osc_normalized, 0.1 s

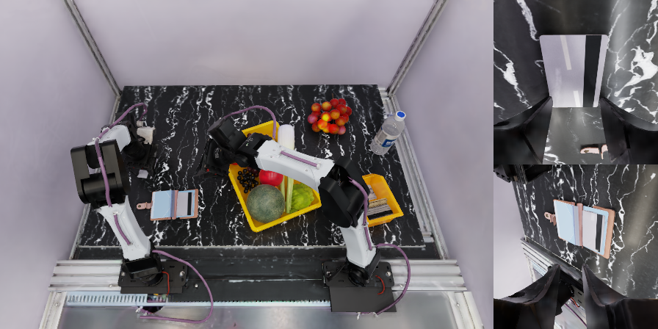R 274 164 149, 24 65 -72, 1 -74 -67, 23. L 353 394 15, 17 -2 -98, -13 -99 0, 53. Camera -172 14 963, 50 1 -86, 0 -100 -1

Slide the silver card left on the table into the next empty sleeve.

[0.024, 0.011, -0.006, 0.052, -0.005, -0.018, 0.45, -0.001, -0.008, 0.035, -0.006, 0.000, 0.000, -0.05]
